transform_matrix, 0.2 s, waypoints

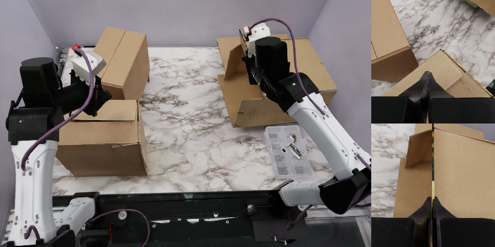R 359 -214 318, 89 -3 -45, 11 -95 30, 3. L 246 219 346, 69 -59 -42, -65 -76 0, 0. Camera -193 53 933, 50 -6 -86, -5 -100 4
right matrix: 0.431 0.115 0.895 0.359 0.323 -0.946 -0.034 -0.214 0.842 0.304 -0.445 0.318; gripper: 0.003
left matrix: 0.317 -0.651 0.690 0.246 -0.268 -0.759 -0.593 0.219 0.910 0.003 -0.416 0.346; gripper: 0.000

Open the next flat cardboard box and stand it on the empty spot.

right matrix: 0.416 0.218 0.883 0.339 0.234 -0.964 0.128 -0.227 0.879 0.154 -0.452 0.353; gripper: 0.000
left matrix: 0.316 -0.650 0.691 0.246 -0.269 -0.760 -0.592 0.219 0.910 0.001 -0.415 0.346
